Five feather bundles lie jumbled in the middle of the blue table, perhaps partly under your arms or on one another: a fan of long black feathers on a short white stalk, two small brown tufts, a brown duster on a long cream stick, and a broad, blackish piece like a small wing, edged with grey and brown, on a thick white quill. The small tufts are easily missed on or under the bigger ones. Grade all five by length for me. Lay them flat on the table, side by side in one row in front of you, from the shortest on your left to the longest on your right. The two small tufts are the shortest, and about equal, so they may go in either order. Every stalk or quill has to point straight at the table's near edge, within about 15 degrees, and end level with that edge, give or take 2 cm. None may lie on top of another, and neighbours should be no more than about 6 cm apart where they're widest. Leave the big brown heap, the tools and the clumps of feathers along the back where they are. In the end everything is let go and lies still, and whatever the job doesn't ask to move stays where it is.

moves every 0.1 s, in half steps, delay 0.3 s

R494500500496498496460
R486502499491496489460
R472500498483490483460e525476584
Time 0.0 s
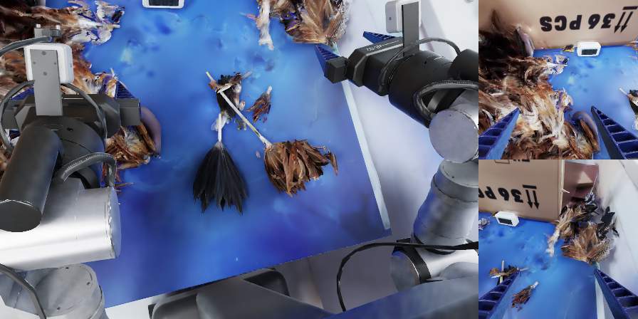C569 R580627343468557576592500538104e616625245 L474631314492559581599499511103e490627208

R464500496477486477467e528464606
R462502498478482473479
R456504497477482475491
R458508498475480477500e546418613
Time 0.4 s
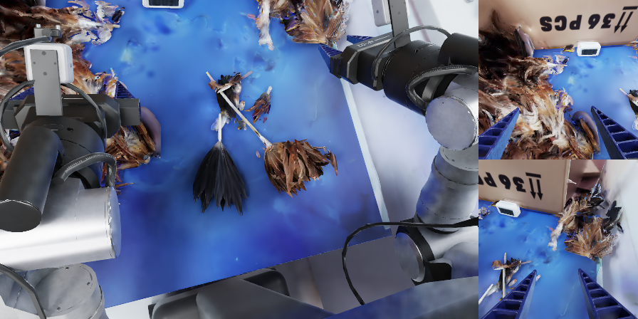C569 R577628342470564570591497541059e617623253 L474631314492559581599499511103e490627208

R462508498475480477500
R468514500477480475500
R458520498477478477500
R460526498477478479500
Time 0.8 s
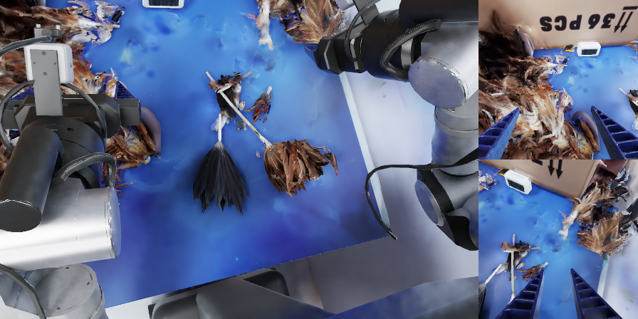C569 R568630341474580553583491555038e621612275 L474631314492559581599499511103e490627208

R458530498477476479500e459444546
R454538493477474481500e454448539
R456544497479474483500
R454554495481476487500
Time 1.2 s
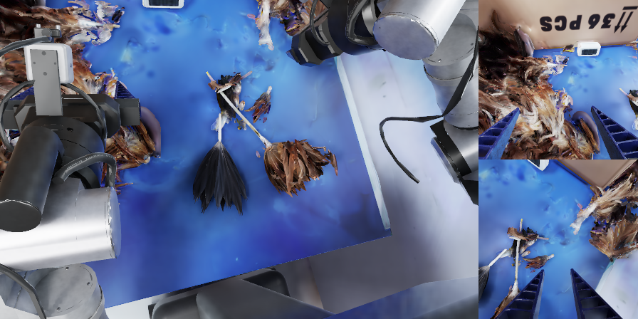C569 R559634340482593533570489571038e617597290 L474631314492559581599499511103e490627208

R454556495483476489500
R468544496486482491500e457468514
R472542496490486493500e465470510
R480544503494486494500
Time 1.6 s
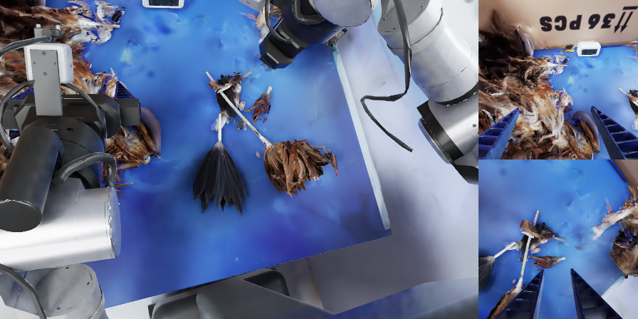C569 R550644339488598516554493584038e607590295 L474631314492559581599499511103e490627208

R476544497494486496500
R480534497494490496500
R484528499496492496500
R492514500
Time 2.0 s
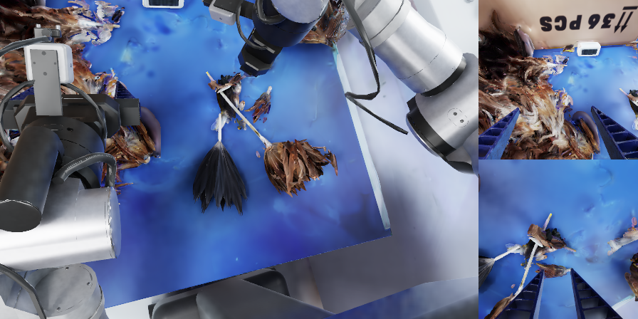C569 R544653338490599508543497590038e599586296 L474631314492559581599499511103e490627208

R494512500498498500500e494488504
R492512502498496500500e490486503
R498512504
R494512500500496498500
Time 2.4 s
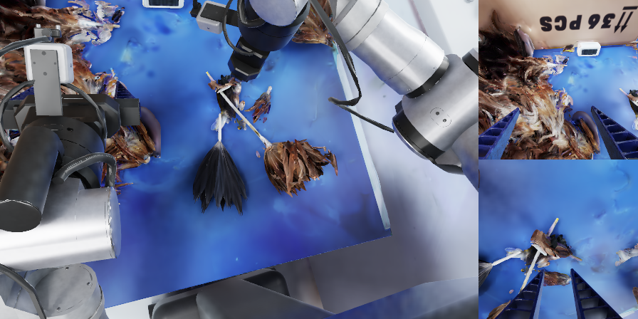C569 R541658337492600505538499592038e593585295 L474631314492559581599499511103e490627208

R492512500
R494510500498496500500
R494510500
R494508500
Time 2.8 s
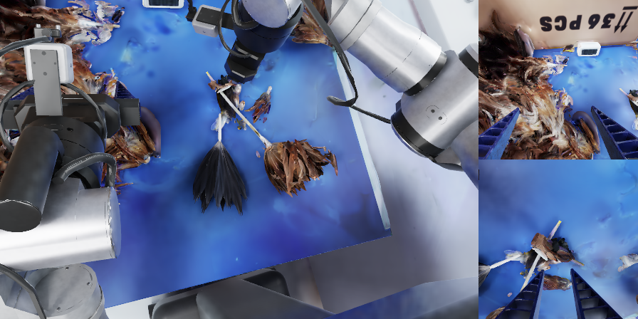C569 R540660337492600504536499593038e592584296 L474631314492559581599499511103e490627208

R496504500502468498500
R498500502504438498500
R498498502506420498500
R500498502508412496500
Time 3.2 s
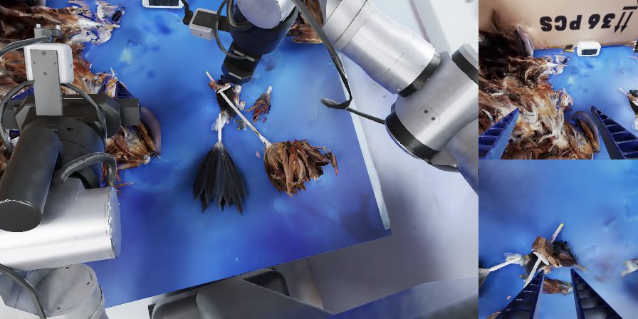C569 R539662337493600503530500595038e590584295 L474631314492559581599499511103e490627208

R500500498508418496500
R500502498506426498500
R500502500502460500500
R500502500500492500500
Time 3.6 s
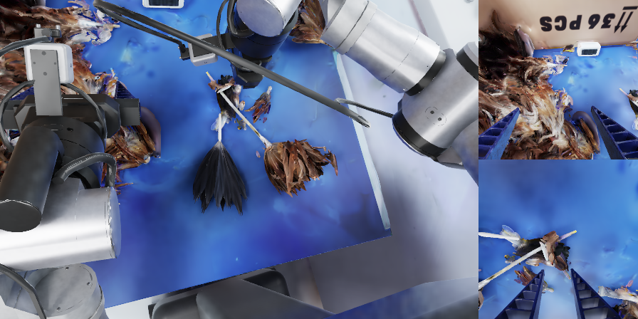C569 R539662337493600503472495596038e592584296 L474631314492559581599499511103e490627208

hold
hold
hold
R498506498
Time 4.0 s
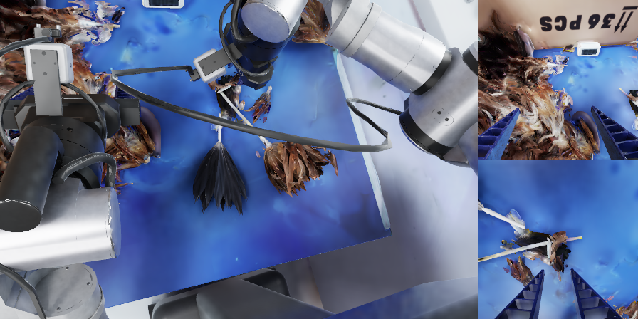C569 R539662337493600503450494586038e594584296 L474631314492559581599499511103e490627208

R496510498
R498512498
R500512498
R500512498
R500512498e500490504
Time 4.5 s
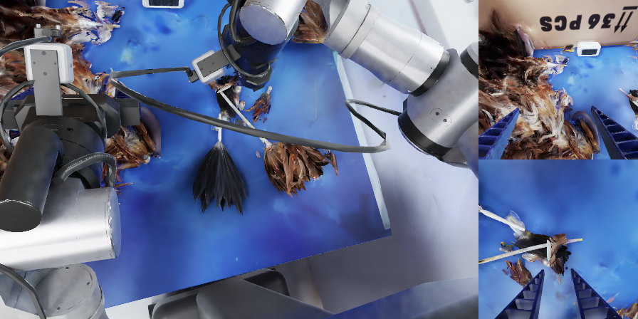C569 R538663337493600503450494586038e594584296 L474631314492559581599499511103e490627208

R500512498e500488506
R504510504
R500510500
R498510498
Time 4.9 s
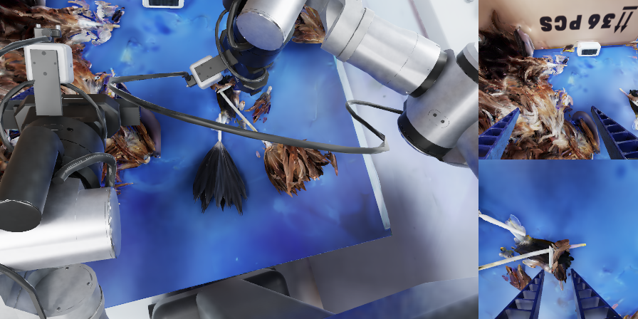C569 R538666336492600502449494586038e593584296 L474631314492559581599499511103e490627208

R498512498
R500514498
R500514498
R500512500e496490504
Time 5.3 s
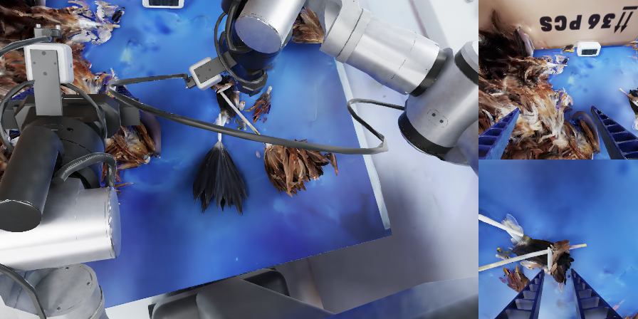C569 R538668336493600503450494586038e593584296 L474631314492559581599499511103e490627208

R500512500e496488504
R504508506
R502512502
R498512500
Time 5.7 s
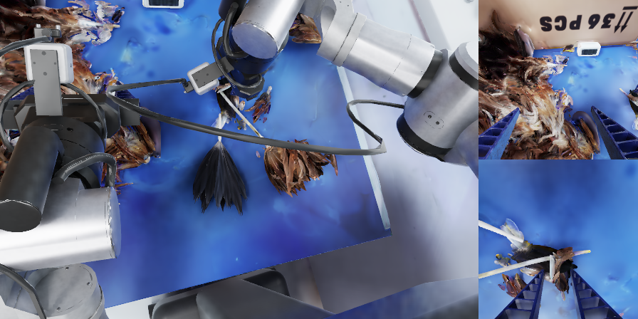C569 R537670335492600502449494586038e592584296 L474631314492559581599499511103e490627208

R500512500
R502512502
R502512500
R500506500
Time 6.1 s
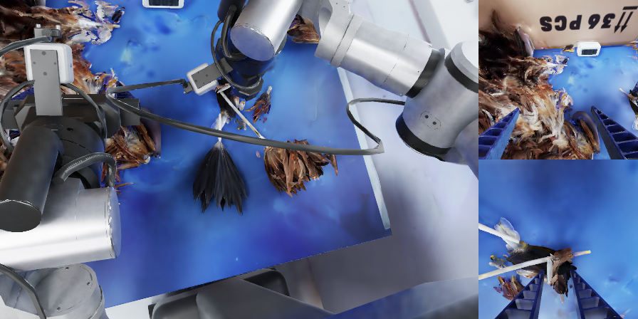C569 R537672336493600503450494586038e591583296 L474631314492559581599499511103e490627208

R500500500e500486506
R500498500500498500462e500486506
R504496506502498498462
R502500502502498500476
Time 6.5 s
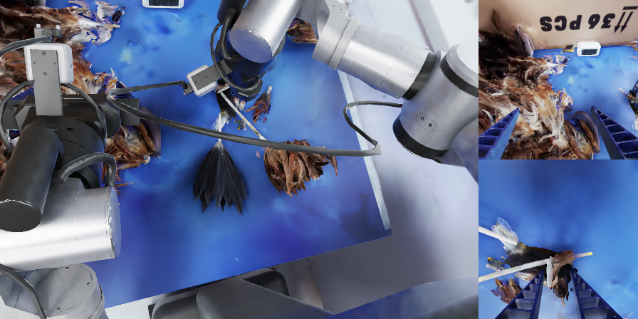C569 R537674336492600502450494586038e590584295 L474631314492559581599499511103e490627208

R502500500500500500492
R502500500500500500492
R500500500500500500492
R498494500
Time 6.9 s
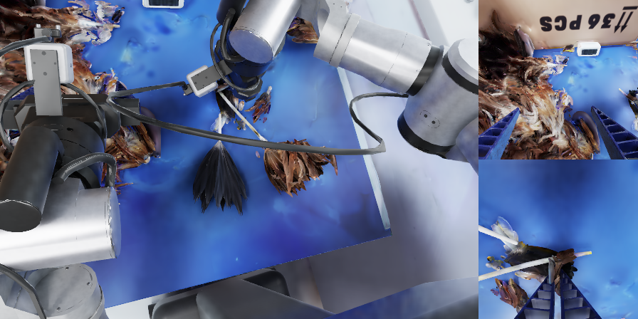C569 R537674336493600503449494586009e590582296 L474631314492559581599499511103e490627208

R500490500
R500486500
R500486500
R498486500
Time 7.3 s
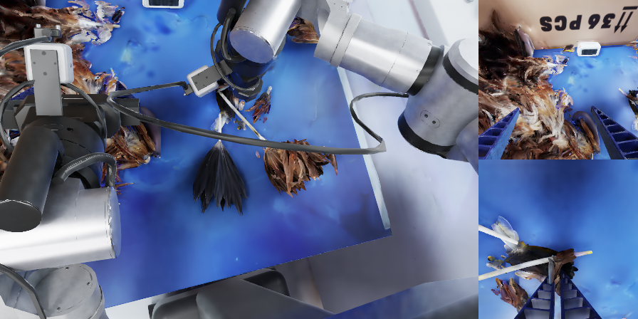C569 R537673336493600503449494586009e591582296 L474631314492559581599499511103e490627208

R498486500
R500486502
R500486502
R498486500e502482506
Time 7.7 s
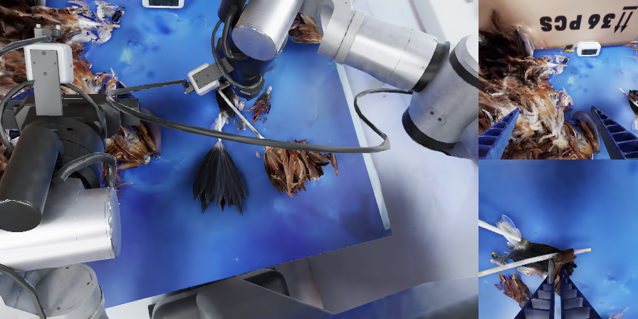C569 R537671336493600503449494586009e592581297 L474631314492559581599499511103e490627208

R498484500e500480506
R502486504
R500490502
R500490500
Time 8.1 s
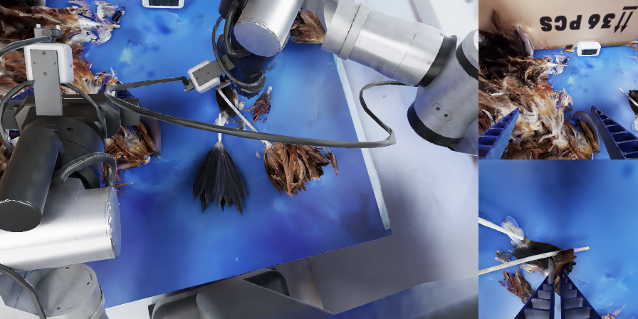C569 R537668336492600503449494586009e592579298 L474631314492559581599499511103e490627208

R500488500
R500486500
R498486500
R500486500
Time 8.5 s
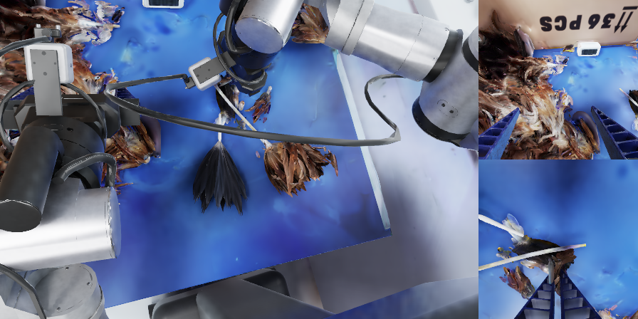C569 R537666336493600503449494586009e593577298 L474631314492559581599499511103e490627208

R500486500
R500486500
R498486500
R498486500
